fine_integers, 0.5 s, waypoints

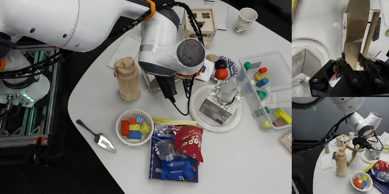R 630 -25 169, 9 39 -91, -37 87 34, 39. Camera 468 -476 909, 3 43 -90, 100 -6 0
63044,-2476,16865,-5279,28705,5661,3882

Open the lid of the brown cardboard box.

63857,-1270,16522,-5573,28397,8213,2876
